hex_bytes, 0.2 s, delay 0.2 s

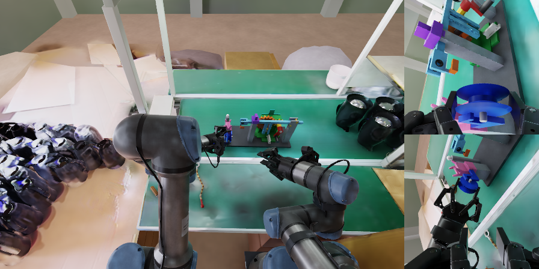R 230 663 440, -44 57 70, 40 82 -41, 34. L 127 793 657, 73 40 55, -2 82 -57, 60. Camera 914, -1 76 65, 100 1 0

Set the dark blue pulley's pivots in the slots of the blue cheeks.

8008008008008008009DB7EF7EC813800800800C61
